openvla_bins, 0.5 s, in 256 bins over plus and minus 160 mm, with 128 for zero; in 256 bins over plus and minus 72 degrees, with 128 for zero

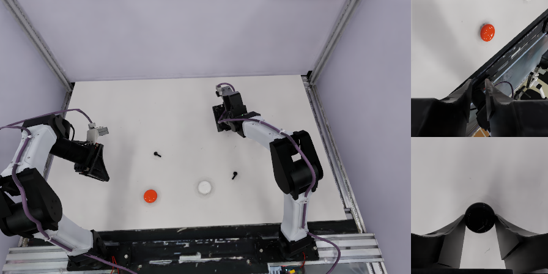R 78 -59 1026, -22 -20 95, 95 -28 16, 49. L -334 129 824, 61 43 66, 76 -8 -65, 21. Camera 918, 0 -50 -86

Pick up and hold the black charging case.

136 144 146 128 123 120 19 128 128 128 128 128 128 63
